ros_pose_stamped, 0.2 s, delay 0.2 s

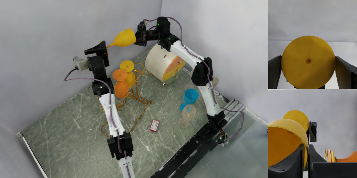R 582 -162 396, 58 81 1, 0 1 -100, 4. L 590 7 436, 88 -48 -4, 3 -1 100, 75. Camera -65 369 1153, 43 -37 -82, -65 -76 0
right_pose: {position: {x: 0.5815, y: -0.1618, z: 0.3961}, orientation: {x: -0.669, y: 0.219, z: -0.213, w: 0.677}}
right_gripper: {position: 0.0040}
left_pose: {position: {x: 0.5895, y: 0.0072, z: 0.4363}, orientation: {x: 0.617, y: 0.371, z: 0.353, w: 0.598}}
left_gripper: {position: 0.0755}

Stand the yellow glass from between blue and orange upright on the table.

right_pose: {position: {x: 0.5816, y: -0.1619, z: 0.3972}, orientation: {x: -0.668, y: 0.219, z: -0.213, w: 0.679}}
right_gripper: {position: 0.0000}
left_pose: {position: {x: 0.5895, y: 0.0072, z: 0.4371}, orientation: {x: 0.616, y: 0.370, z: 0.354, w: 0.599}}
left_gripper: {position: 0.0626}
